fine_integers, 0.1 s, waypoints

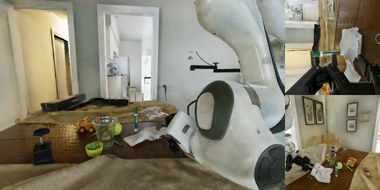R 407 39 76, 43 -87 -25, -16 20 -97, 42. Camera 413 538 294, 16 -97 -16, -99 -17 0
40692,3937,7644,-5877,22332,-17545,4177

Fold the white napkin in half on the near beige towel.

40744,4043,7241,-5798,22245,-17693,4241
